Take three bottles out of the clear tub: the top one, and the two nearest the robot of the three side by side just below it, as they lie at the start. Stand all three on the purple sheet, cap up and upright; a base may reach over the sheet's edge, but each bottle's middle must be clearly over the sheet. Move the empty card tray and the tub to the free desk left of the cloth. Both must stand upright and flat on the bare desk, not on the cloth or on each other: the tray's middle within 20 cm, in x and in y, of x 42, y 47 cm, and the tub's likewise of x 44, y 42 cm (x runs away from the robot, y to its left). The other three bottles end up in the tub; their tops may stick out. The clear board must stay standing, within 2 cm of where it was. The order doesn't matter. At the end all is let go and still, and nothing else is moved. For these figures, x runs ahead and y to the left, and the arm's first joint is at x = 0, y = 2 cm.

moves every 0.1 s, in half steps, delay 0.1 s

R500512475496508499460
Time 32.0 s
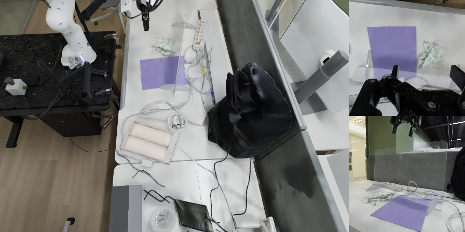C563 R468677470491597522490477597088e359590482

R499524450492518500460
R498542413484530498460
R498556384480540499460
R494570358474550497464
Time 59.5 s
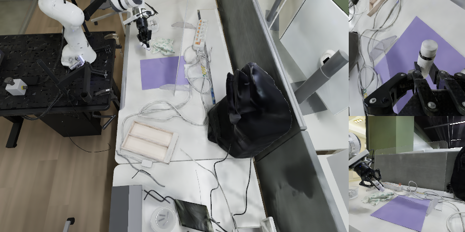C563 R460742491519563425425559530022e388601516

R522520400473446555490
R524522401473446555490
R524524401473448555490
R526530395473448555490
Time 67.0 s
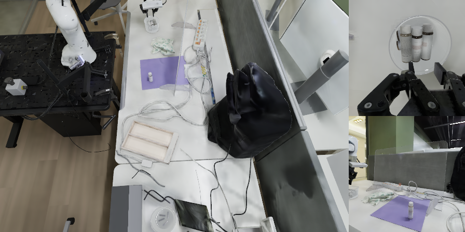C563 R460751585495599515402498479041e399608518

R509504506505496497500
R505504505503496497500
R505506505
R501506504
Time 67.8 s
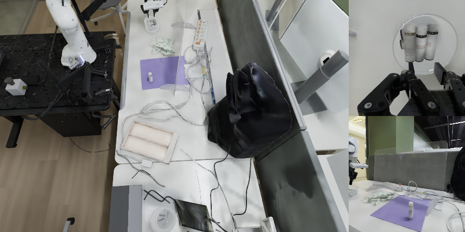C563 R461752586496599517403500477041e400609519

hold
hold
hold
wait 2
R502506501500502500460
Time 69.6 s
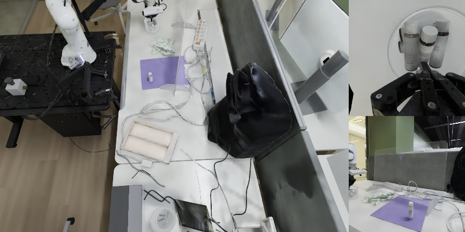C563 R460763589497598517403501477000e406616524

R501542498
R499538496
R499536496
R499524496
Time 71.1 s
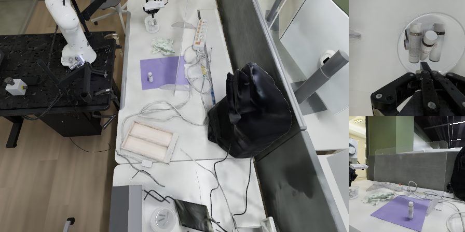C563 R464754587499599513402502479000e401611522

R488486460484500500500
R487484462485500500500
R488486466487502501500
R487488472489502501500
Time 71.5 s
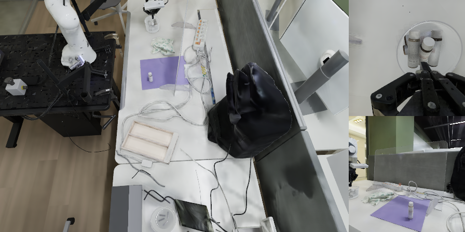C563 R464753584499600509402501478000e400610522

R486490476491502502500
R485490477492500500500
R485490477492500500500
R485490477492500500500
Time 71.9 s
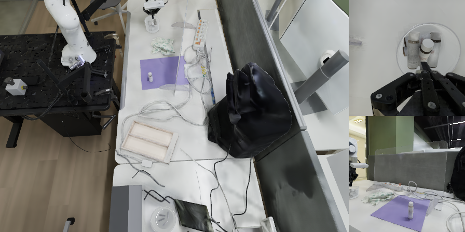C563 R464753584499600508402501478000e399610522

R488490482
R491492487
R496496493
hold
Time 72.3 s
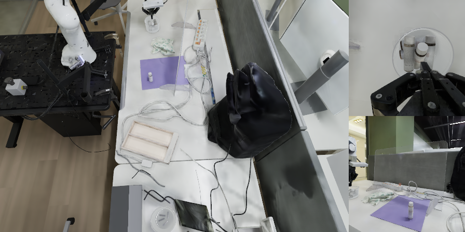C563 R462752581499600505402500478000e398609521

hold
R501504502
R503504503
R503502503
R503502503
R503502503
R503502503
R503502503
R503502503
R503502503
R503502503
R503502503
R503502503
R503502503
R503502503
R504506491500506494536
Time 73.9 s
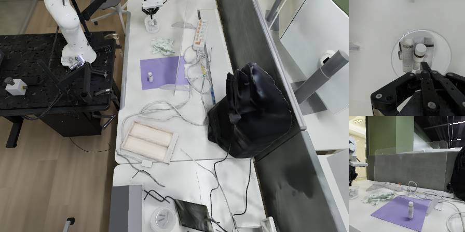C563 R462752581499600505402500478000e398608521

R506510479497510487536
R506522469497516481532
R500528463498516477523
R492528467497514481514
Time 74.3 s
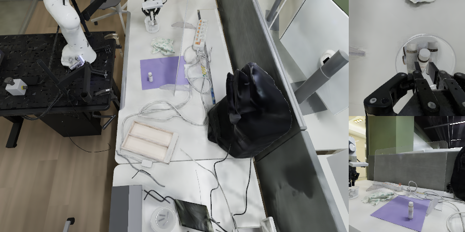C563 R464754578507600502402507484031e397609522

R490528477499510487505
R493524486500506492500
R496522491502504494500
R500520492
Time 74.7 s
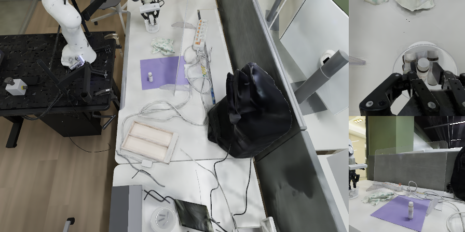C563 R464758576512599501402512487036e396610524

R498516493
R497516495
R499516498
R499516498
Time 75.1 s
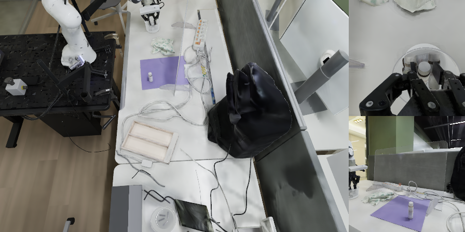C563 R464760575512599501402512487036e397611526

R499512498
R501508498
R501508498
R499508498
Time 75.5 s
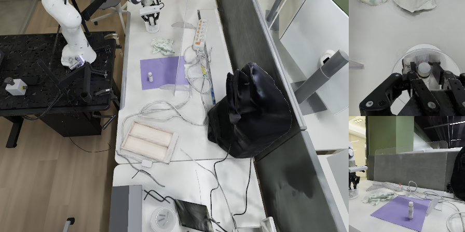C563 R464761575512599501402512487036e398611526

R499508498
R499506498
R499506498
R497506497
R497506497
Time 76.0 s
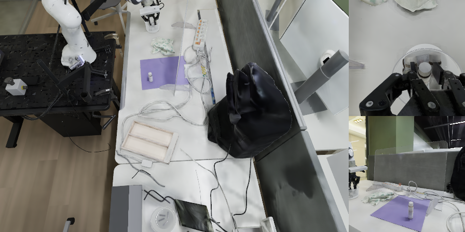C563 R464761575513599501402513488036e398611526

R497506497
R497506497500500500464
R497506497500500500464
R497506497500500500468
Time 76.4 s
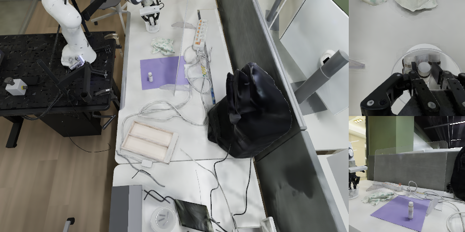C563 R464761575513599502402513488023e398611526

R495506495499500502477
R495506495499500502478
R495506495499500502478
R495506495
R495506495
R495506495
R495506495
R496502493
R496498491
R497490489
R496482484
R497472481
R497460479
R498444475
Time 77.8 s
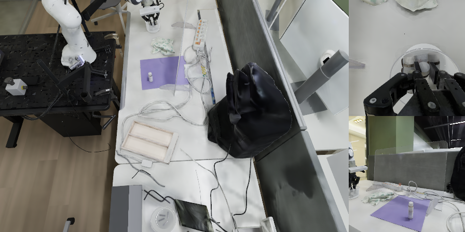C563 R465761575513599502402514488022e397611525

R496428476
R495398478
R493376480
R490360450492496500490
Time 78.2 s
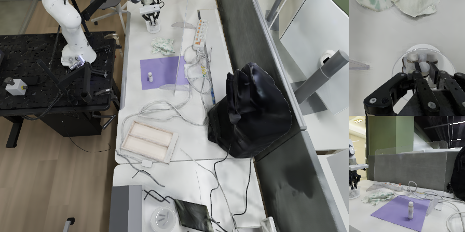C563 R466754573514599502401514490022e394607521

R487352418485494500490
R481370369473494499490
R477390335465496499490
R473424311455496498490
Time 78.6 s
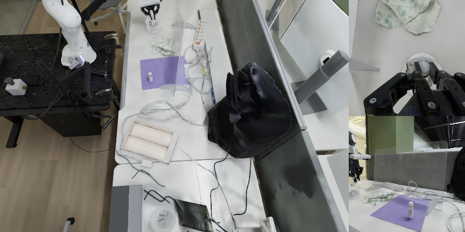C563 R467738559515598491402514485022e387599512

R471450304449496497490
R471472304445494496490
R474484307443494495490
R480490309443496495490
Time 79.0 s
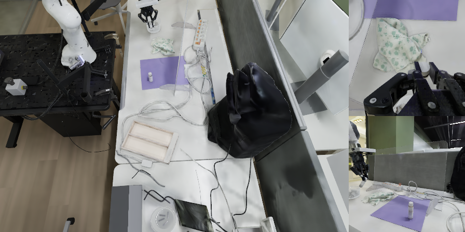C563 R465736530518591464403510478022e382595505

R484490310444496493490
R488490309444496493490
R490492309442496493490
R494498312444496493490
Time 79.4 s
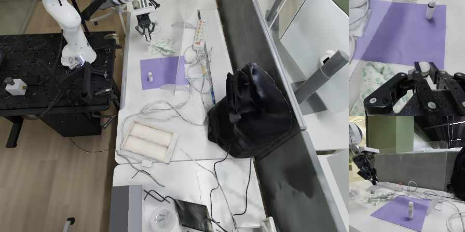C563 R463738501522576439404506472022e384596504

R499504316444496493490
R508524335454498494490
R517542351464500495490
R523546388476502496490
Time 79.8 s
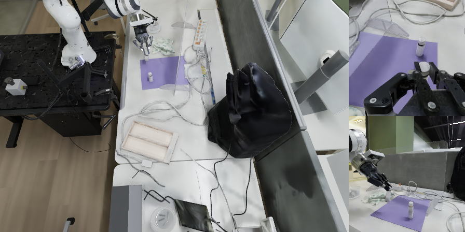C563 R461742475526559424405500468022e391599506

R527544420486502496490
R532526459493500496490
R534506482497500495490
R531492494498500493490e511504490
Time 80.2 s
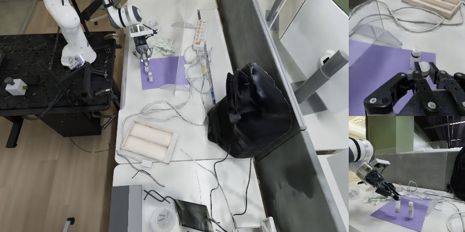C563 R461750465526555420405498468022e399605510

R527484499500502494490
R523482498
R521480497
R519480499
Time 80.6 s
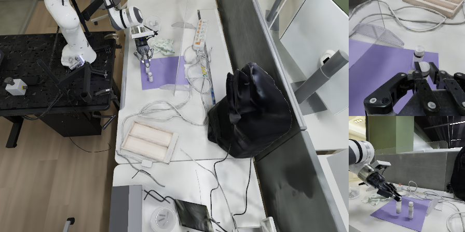C563 R463750465526555421405499468022e400606510

R511482499
R504486501
R498490501
R496494501
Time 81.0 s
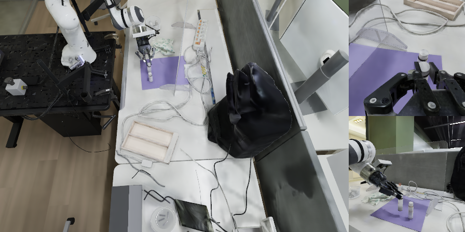C563 R466748465527554420405501469022e400605509

R494496498
R492498498
R492500498
R492500498
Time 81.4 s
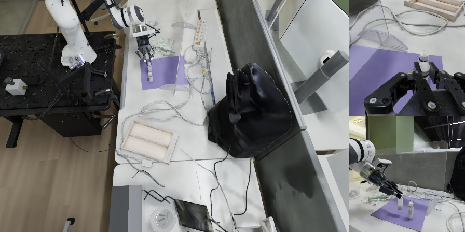C563 R465748465527554420405501469022e400605509

R494500498
hold
hold
hold
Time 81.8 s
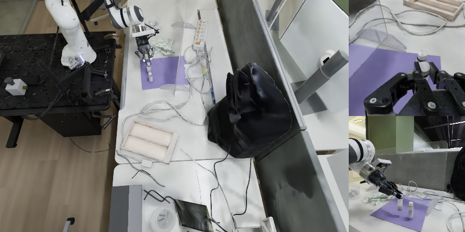C563 R465748465526554420405500469022e400605509

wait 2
R500514500
R502524501
R502534499
R502540499
R504538501
R509540504
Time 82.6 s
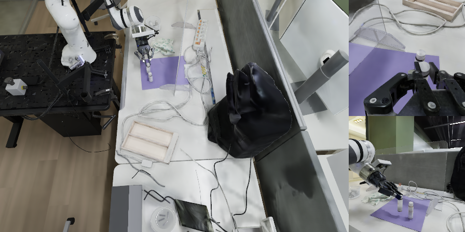C563 R463749464526554420405498469022e401605509

R513540506
R515542506
R515544506
R515542506
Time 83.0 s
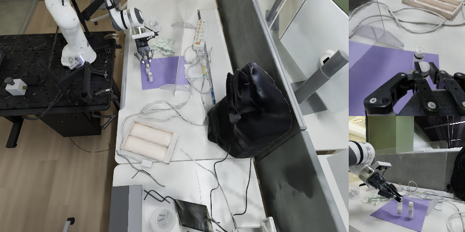C563 R463752464526554420405498469022e402607511

R515536506
R515530506
R515526506
R515524506
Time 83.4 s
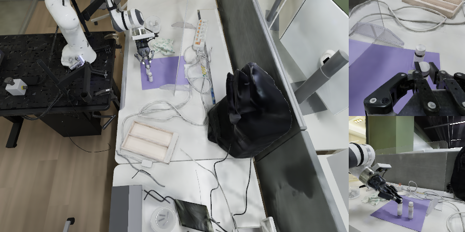C563 R463753464526553419405498469022e404608512

R513524506
R511522505
R508518502
R504510501
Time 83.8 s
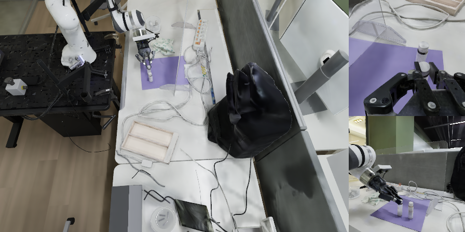C563 R465756465526554420405500469022e405610512

R502504501
hold
hold
R502502501500498500520
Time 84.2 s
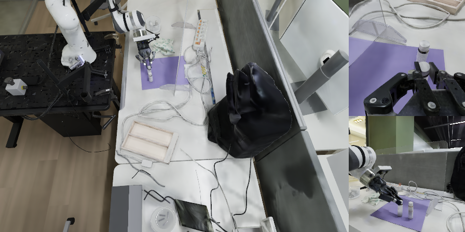C563 R465756465526554420405500469022e406610513

R501502502500498500519
R501502502500498500519
R499500502500500500511
hold
